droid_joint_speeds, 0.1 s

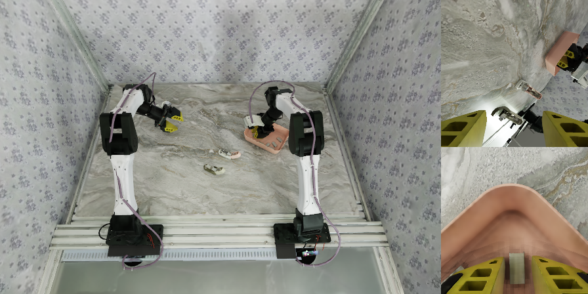R joints 7 139 111 -65 -26 -99, 439 -171 17, -11 43 -90, 96 27 2, 22. L joints -1 142 121 -79 55 -11, 448 173 87, -10 -81 -57, 35 -57 75, 45. Camera -172 -6 948, 50 0 -86, -1 -100 0

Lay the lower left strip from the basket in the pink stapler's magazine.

[0.00, -0.01, 0.00, 0.00, 0.00, 0.00, 0.76, 0.00, 0.00, 0.00, 0.00, 0.00, 0.00, 0.52]
